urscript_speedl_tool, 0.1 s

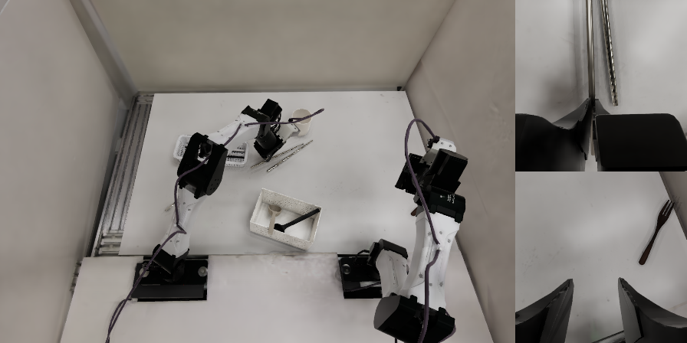R 432 739 385, 26 67 69, 93 0 -36, 44. L 39 910 567, 36 92 12, 50 -8 -86, 5. Camera 951, 0 87 49, 100 0 0

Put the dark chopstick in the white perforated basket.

speedl(in_tool([0.000, 0.000, 0.000, 0.00, 0.00, 0.00]), a=5) # right
rq_move(131) # right
speedl(in_tool([0.022, -0.001, -0.029, 0.00, 0.08, 0.00]), a=5) # left
rq_move(255) # left
